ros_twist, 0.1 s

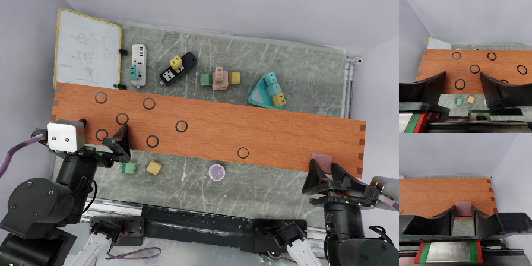R 266 -267 389, 93 -13 -34, -13 -99 3, 44. L 343 215 387, 93 -9 -35, -10 -100 0, 91. Camera 298 8 853, 7 -1 -100, 2 -100 1

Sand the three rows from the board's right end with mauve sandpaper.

right_twist: {linear: {x: -0.015, y: -0.089, z: -0.006}, angular: {x: 0.06, y: 0.04, z: -0.01}}
right_gripper: {position: 0.029}
left_twist: {linear: {x: -0.001, y: -0.004, z: 0.000}, angular: {x: 0.00, y: 0.00, z: 0.00}}
left_gripper: {position: 0.092}
